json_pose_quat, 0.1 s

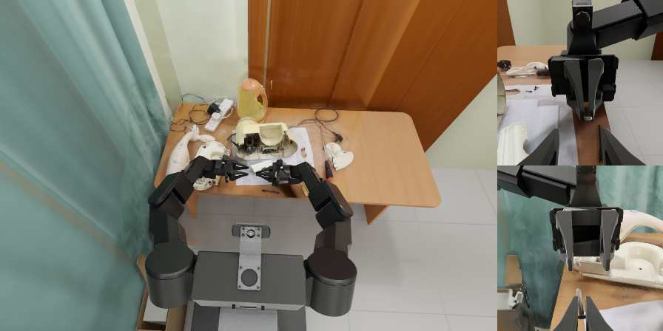R 511 -18 119, -1 100 0, 100 1 -2, 5. L 518 39 130, 0 -100 -3, -100 0 -1, 31. Camera -139 -5 1194, 54 3 -84, 4 -100 0
{"right": {"position": [0.511, -0.018, 0.119], "rotation": [0.507, -0.502, -0.499, -0.492], "gripper": 0.005}, "left": {"position": [0.518, 0.039, 0.130], "rotation": [0.491, 0.506, -0.509, 0.494], "gripper": 0.031}}

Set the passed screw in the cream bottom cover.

{"right": {"position": [0.519, -0.021, 0.130], "rotation": [0.501, -0.496, -0.505, -0.498], "gripper": 0.001}, "left": {"position": [0.518, 0.023, 0.134], "rotation": [0.502, 0.496, -0.502, 0.499], "gripper": 0.032}}
